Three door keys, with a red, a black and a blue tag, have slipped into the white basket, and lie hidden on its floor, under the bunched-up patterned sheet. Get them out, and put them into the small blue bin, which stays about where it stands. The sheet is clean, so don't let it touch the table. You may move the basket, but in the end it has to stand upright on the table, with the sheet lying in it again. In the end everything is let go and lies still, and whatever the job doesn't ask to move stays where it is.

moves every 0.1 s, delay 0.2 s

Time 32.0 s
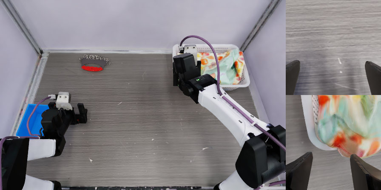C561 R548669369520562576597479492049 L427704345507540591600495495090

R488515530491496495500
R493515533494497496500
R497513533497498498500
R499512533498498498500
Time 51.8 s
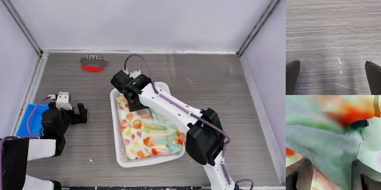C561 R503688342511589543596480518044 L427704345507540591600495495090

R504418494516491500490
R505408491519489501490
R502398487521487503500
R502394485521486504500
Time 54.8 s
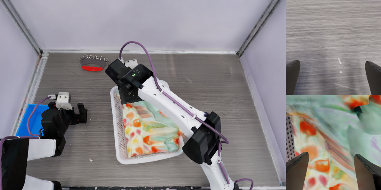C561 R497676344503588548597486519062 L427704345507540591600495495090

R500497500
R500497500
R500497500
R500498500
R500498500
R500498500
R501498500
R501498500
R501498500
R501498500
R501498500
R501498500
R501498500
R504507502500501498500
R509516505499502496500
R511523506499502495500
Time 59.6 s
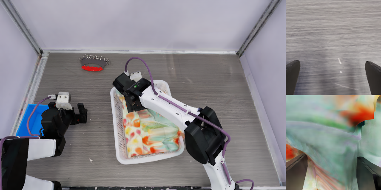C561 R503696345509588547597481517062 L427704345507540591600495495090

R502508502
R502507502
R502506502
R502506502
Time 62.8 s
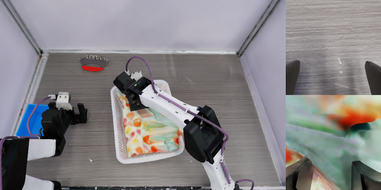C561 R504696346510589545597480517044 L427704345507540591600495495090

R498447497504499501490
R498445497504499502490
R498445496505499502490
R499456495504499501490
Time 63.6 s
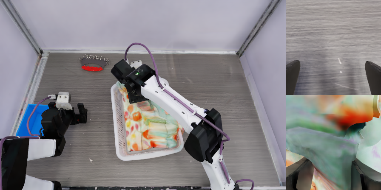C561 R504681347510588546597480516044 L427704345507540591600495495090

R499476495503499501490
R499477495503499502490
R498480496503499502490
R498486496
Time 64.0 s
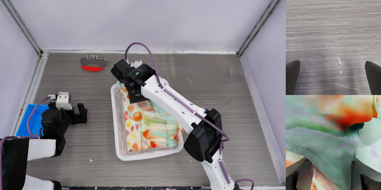C561 R504679346511588547597479516044 L427704345507540591600495495090

R499487497
R499488498
R500489499
R499492500
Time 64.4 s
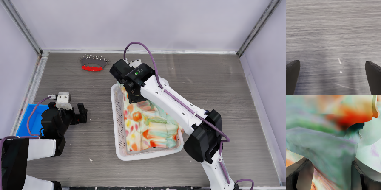C561 R504678346511587547596479517044 L427704345507540591600495495090

R499498500
R499502501
R499504501
R499503501
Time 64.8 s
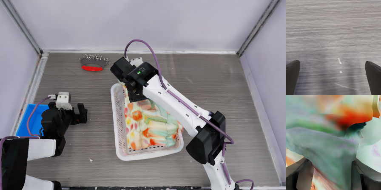C561 R504674345509587549597480516044 L427704345507540591600495495090

R499503501
R499503501
R499503501
R499503501
R499503500
R499503501
R499503501
R499503500
R500491500502498500490
R501480499505497500490
R502467498508495499490
R503455498511494499490
R504444498513493499490
R507438498514493499490
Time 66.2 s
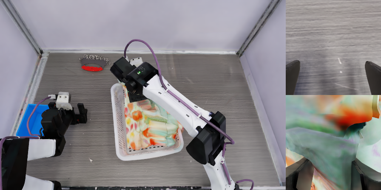C561 R504673345509586550596480518044 L427704345507540591600495495090

R510438497514493498490
R512442496513493496490
R513445495513493495490
R512447495513493495490
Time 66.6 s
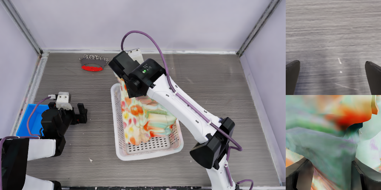C561 R503659345503580560596481521044 L427704345507540591600495495090

R513449495513494495490
R513449495513494495490
R511460497510496496490
R510472498507498497490
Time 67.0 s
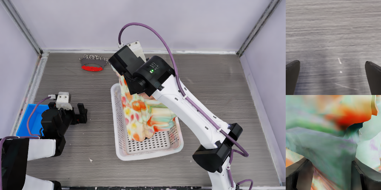C561 R503647344500574567594477526044 L427704345507540591600495495090

R509483498505499497490
R507490499504500497490
R506490499503500497490
R506491499503500498490
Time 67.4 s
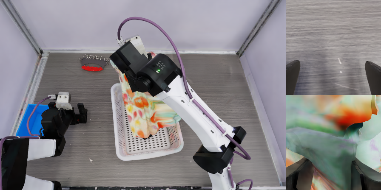C561 R504641344499571571593475527044 L427704345507540591600495495090

R505491499503500498490
R503492499
R501494500
R500498500
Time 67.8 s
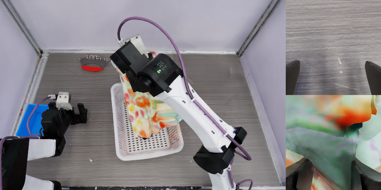C561 R506639344500570572592472527044 L427704345507540591600495495090

hold
hold
hold
hold
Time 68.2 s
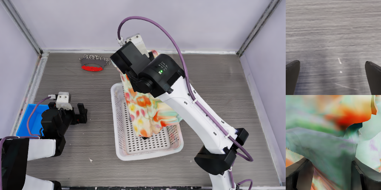C561 R506638344500569573592471527044 L427704345507540591600495495090

hold
hold
hold
hold
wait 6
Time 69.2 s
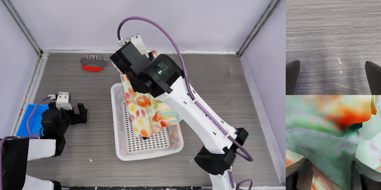C561 R506638344500569573592471527044 L427704345507540591600495495090

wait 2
R508491500501500501490 L504486500499505501500
R516482501502499502490 L507472499497509502500
R530478504 L513452499496516504495
R541477506502500502490 L517437500496522506495
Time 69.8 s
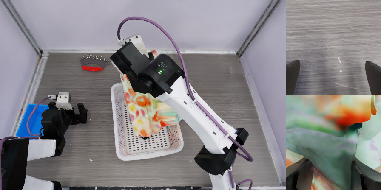C561 R506638344500568573592471527044 L427703344507541591600495494090

R550485511500501501490 L524443494491526507492
R552494514 L531457487485529508495
R549502516497499500490 L542473482481531509492
R545506518497498500490 L549479479480532509495
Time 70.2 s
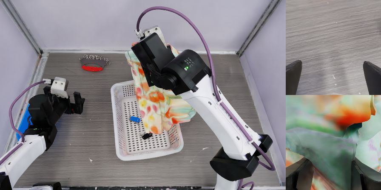C561 R520631345502566575593472522044 L431679349520537591597501478084

R542505519497498501490 L559486479481533509493
R541504519498497502490 L562492480483532509500
R542503519498497502490 L562504482483529509493
R543502518498497502490 L562510483484527508500
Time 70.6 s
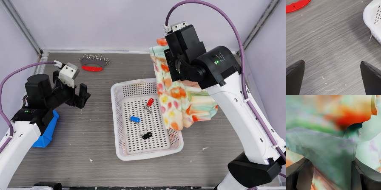C561 R539631349506568573594472519044 L445665348540548578587506451076

R543502519498496502490 L561511486487525508494
R542503519498496502490 L560509489489524507500
R542504519498495502490 L560508490490524507495
R542504520498495503490 L560507491491523507500
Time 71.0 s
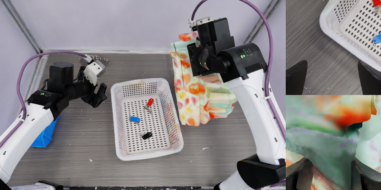C561 R557631353509570571595472515044 L464666346554560559571505430070

R542503520498495503490 L560506491492523506494
R542503521498495503490 L560507490491523506500
R535502522499495503490 L552507490492521506495
R529503523499494503490 L545506490492519505500
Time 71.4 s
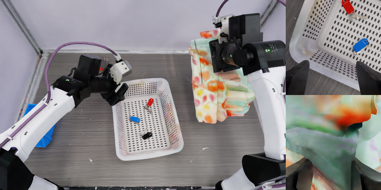C561 R574632356511572569596473512044 L484666347561567542554504416064

R513507520498493502490 L526507488493513504500
R502509516497493502490 L512505488494509503500
R492508513498493503490 L502504488495505502500
R490506511498494503490 L501502490496504501500
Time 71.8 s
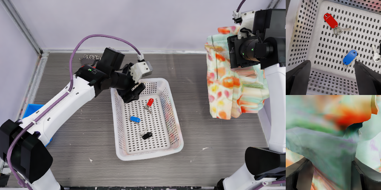C561 R587631360513571569596473510044 L497668347564571530540502409061

R491506510499495503490 L502501492497504500500
R492506510499495503490 L503500493498504499500
R493506509499496503490 L503500495498503499500
R495505507499497502490 L503501496
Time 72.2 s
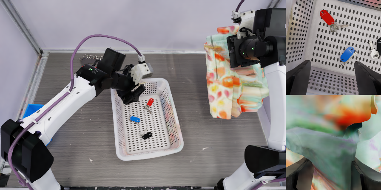C561 R586631360511572569596473513044 L497668345563573527539501408061

R497501504 L502501498
hold
R500497499
R501498499
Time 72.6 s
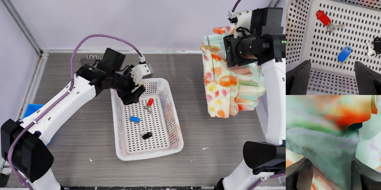C561 R584633363507573568596476516044 L497668344564572525537499407061

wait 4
L506511506500491501500
L512522512499483501500
L520539521499470502492
L524554528497460503492
L524560535497453504489
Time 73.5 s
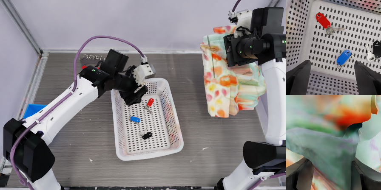C561 R584633363507573568596476516044 L500670345563573528541499409061

L524558539499448503494
L518554539501449502493
L516545540504452500500
L509535534506464498500
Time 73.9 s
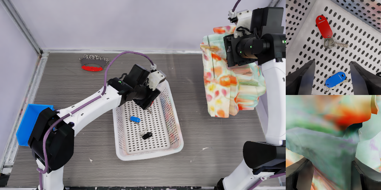C561 R584633363507573568596476517044 L509692349545580540569498428049

L503529528507475497500
L498514520507484497500
L497503515507489497500
L495500511505491498500
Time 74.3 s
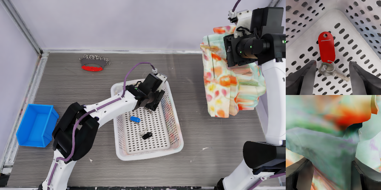C561 R584633363507573568596476517044 L514706355530581551586500449047

L494500508504493500500
L493501506503494500500
L493501505503494501500
L494501504502495500500
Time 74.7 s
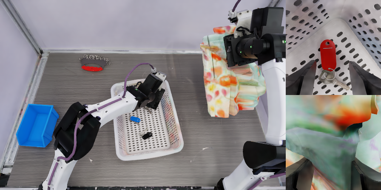C561 R584633363507573568596476517044 L515706357530578555588499453047

L496499503502496500500
L498498503
L499497502
L500497501
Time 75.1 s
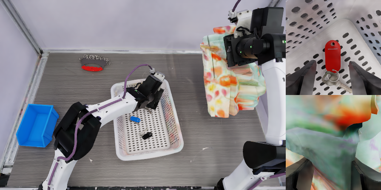C561 R584633363507573568596476517044 L513707358527578557590501457047

L500497500
L500497500
L500497500
L500497500
L500497500
L500497499
L501497499
L501497499
L500497500
L500498500
L500497500
L501498499
L501498499
L501498499
L500501498
L501505497
L500509497
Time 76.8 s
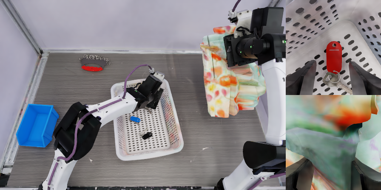C561 R584633363507573568596476517044 L513707358526577558591501458047

L502511499
L503510500
L504510501
L503510501
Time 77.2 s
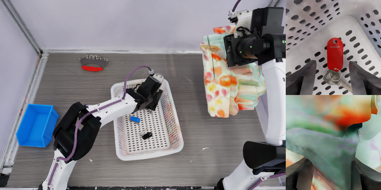C561 R584633363507573568596476517044 L512708357526578557591501458047

L503509500
L503508500
L503508500
L502509500
